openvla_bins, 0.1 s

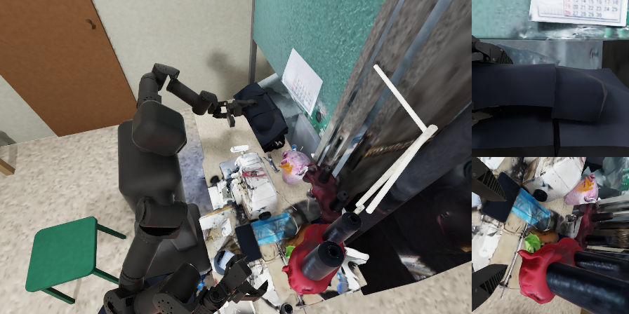R 74 380 818, 62 -7 78, 64 62 -46, 94. L 121 -290 1366, 98 -13 15, -5 60 80, 34. Camera 1079, 0 -58 -81

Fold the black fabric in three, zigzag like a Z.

128 128 128 128 128 128 255 118 130 128 128 128 128 151
